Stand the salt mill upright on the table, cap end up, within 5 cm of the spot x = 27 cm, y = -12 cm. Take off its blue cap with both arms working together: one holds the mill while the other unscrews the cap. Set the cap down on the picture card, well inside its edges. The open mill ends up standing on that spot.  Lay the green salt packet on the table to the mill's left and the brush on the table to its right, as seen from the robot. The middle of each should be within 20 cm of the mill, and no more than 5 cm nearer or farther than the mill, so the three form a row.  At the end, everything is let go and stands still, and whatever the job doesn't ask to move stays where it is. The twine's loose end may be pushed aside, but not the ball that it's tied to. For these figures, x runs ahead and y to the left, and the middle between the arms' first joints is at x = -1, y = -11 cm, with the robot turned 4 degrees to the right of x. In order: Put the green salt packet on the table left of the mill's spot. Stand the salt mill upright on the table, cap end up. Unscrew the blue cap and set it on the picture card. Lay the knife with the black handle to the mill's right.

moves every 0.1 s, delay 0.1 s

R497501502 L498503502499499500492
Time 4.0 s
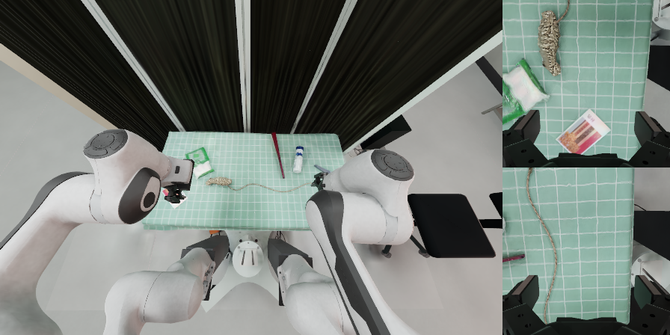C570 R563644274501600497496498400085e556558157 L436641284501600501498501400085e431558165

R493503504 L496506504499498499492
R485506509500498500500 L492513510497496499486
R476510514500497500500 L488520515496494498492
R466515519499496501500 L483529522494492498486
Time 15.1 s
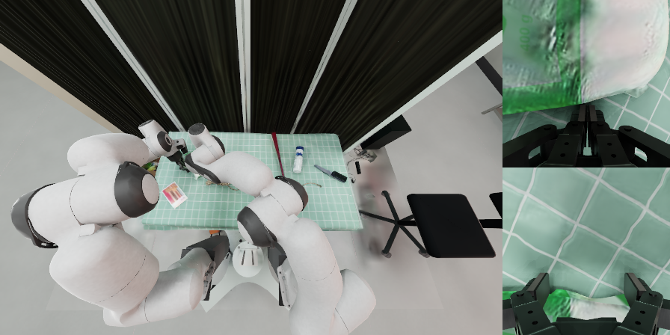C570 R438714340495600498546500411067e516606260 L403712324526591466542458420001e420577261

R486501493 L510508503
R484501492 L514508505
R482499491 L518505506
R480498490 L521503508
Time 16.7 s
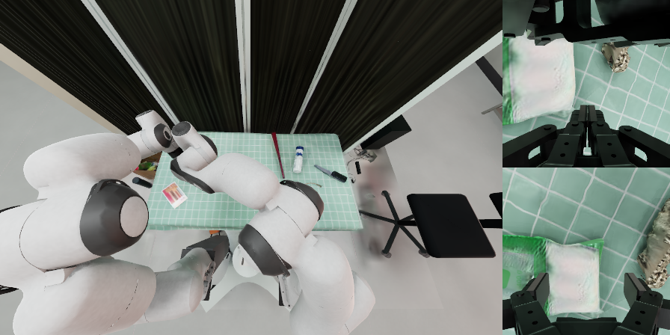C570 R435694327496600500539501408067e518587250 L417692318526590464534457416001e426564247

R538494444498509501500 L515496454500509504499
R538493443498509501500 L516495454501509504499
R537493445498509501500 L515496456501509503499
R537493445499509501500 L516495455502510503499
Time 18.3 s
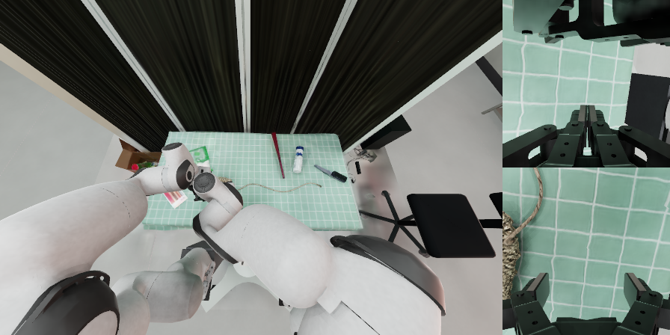C570 R461694277495600499510499400067e534558221 L441691276514589457508456411001e433551218

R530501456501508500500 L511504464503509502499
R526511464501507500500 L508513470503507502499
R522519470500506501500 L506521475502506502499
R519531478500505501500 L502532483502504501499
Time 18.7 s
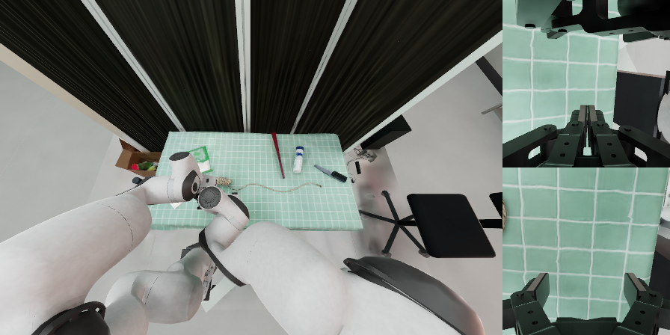C570 R466695267496600500504500400067e536555215 L445693268510590457503457410001e434550213

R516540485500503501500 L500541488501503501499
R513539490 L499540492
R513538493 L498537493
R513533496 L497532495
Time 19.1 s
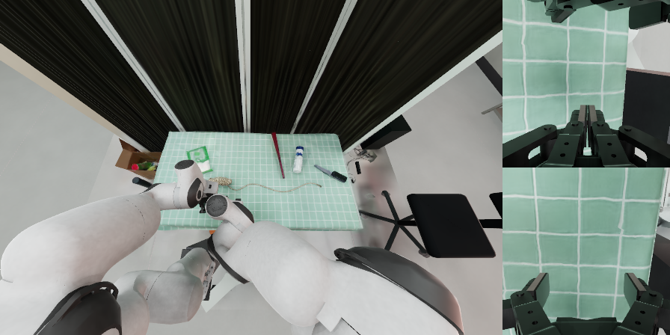C570 R468704264494600500502501400067e534557219 L444703265508591459501459409001e434552218

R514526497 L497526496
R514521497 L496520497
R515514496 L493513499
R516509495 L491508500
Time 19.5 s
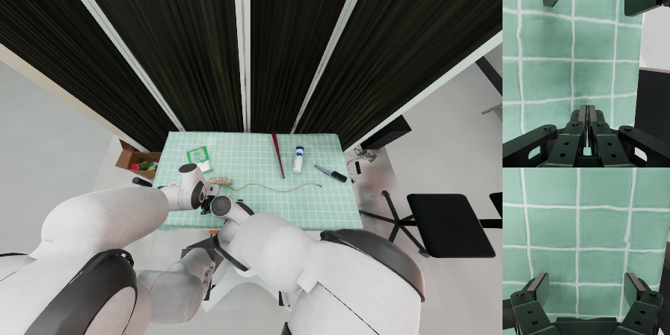C570 R470712264494600500502500400067e531560224 L443710264507591458501458409001e435554226

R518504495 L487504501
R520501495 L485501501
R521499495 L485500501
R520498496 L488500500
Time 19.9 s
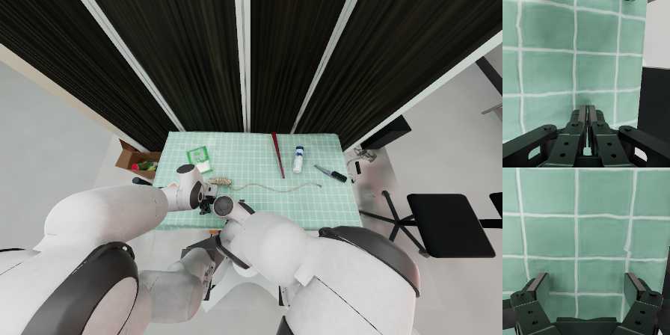C570 R472713264495600500501500400067e531561225 L441711264508590458501458409001e434554228

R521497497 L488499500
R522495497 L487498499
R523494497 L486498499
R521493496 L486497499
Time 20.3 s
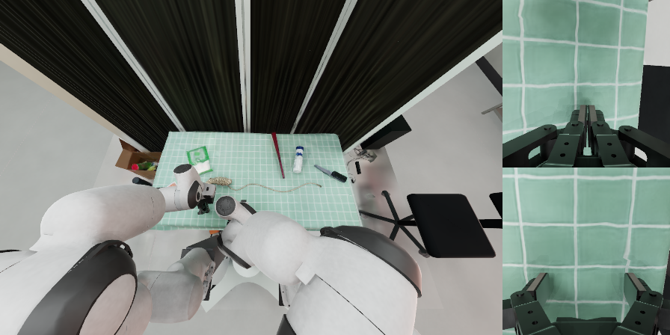C570 R474714264495600499500499400067e531560225 L439711264509591458501458409001e434554228

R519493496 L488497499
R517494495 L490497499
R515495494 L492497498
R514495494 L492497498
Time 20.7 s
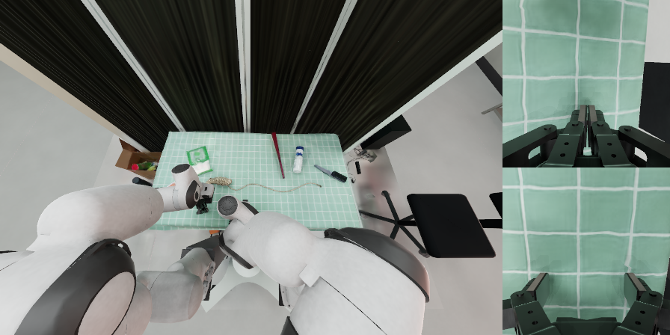C570 R476713264495600500500500400067e532560225 L438711265509591459501458409001e433554228

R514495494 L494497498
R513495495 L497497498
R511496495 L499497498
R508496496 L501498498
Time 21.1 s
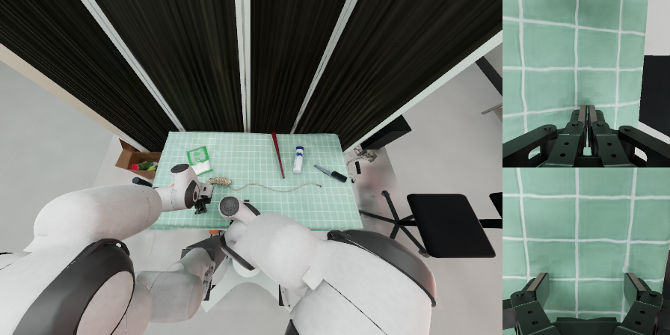C570 R478713264495600500501500400067e533559224 L436711264508591458500458409001e433554228

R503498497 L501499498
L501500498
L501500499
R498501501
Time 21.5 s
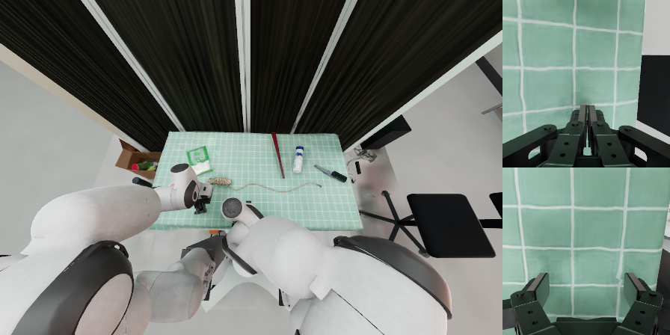C570 R480712263495600500501500400067e534558222 L436710264508590458500458409001e433554227

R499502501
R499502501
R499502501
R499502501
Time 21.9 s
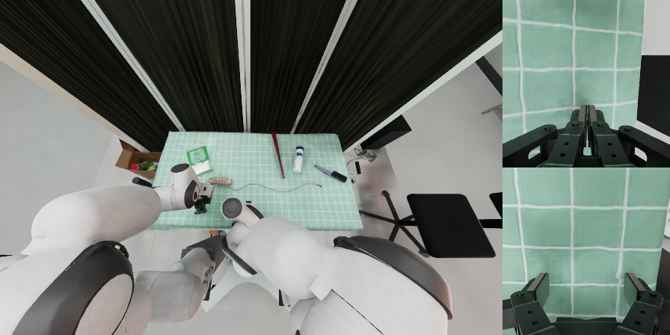C570 R480712263495600500501500400067e535558222 L436710264507590458500458409001e433554227

R499502501
R499502501
R499502501
R498495501 L500494499
R498489501 L500488499
R498475501 L500474501
R500460501 L499462502
R500451506 L496456508501498500499
